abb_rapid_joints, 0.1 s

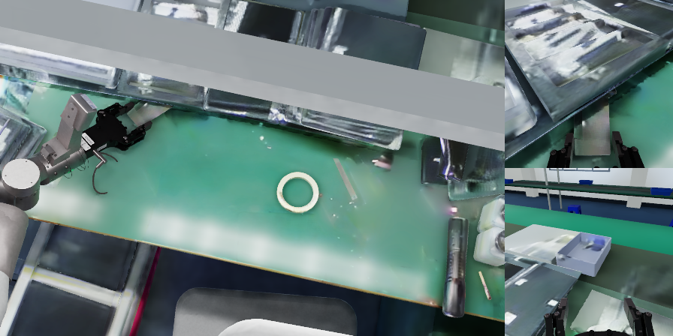R joints -14 29 29 -125 28 40 25, 471 -339 290, 94 26 -22, 26 -96 0, 70. L joints -4 48 20 -74 -33 -3 -39, 498 295 21, 67 -62 -41, -68 -73 0, 47. Camera 101 33 1089, 28 2 -96, 8 -100 0
T_ROB_R: MoveAbsJ [-13.8,28.8,29.1,-125.3,27.6,40.0,25.0], vmax, fine, tool0;
T_ROB_R: g_MoveTo 70.2;
T_ROB_L: MoveAbsJ [-3.9,47.6,19.6,-73.7,-33.3,-3.2,-38.7], vmax, fine, tool0;
T_ROB_L: g_MoveTo 47.4;

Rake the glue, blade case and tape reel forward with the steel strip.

T_ROB_L: MoveAbsJ [-3.6,47.5,19.6,-74.0,-33.3,-3.3,-38.5], vmax, fine, tool0;
T_ROB_L: g_MoveTo 3.3;
